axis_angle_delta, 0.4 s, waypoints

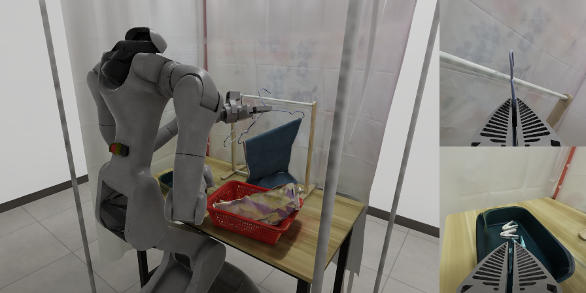R 317 187 67, 42 76 -50, 89 -46 6, 8. L 641 -55 407, 91 -42 -2, -37 -83 42, 5. Camera -587 -772 734, 72 60 -34, 64 -77 0

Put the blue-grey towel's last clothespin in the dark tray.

right position: 0.1 0.2 -0.2; rotation: 1.00 0.10 0.00 0.4; gripper: 4.8
left position: 0.0 0.0 0.0; rotation: 0.86 0.51 -0.07 0.1; gripper: 0.0
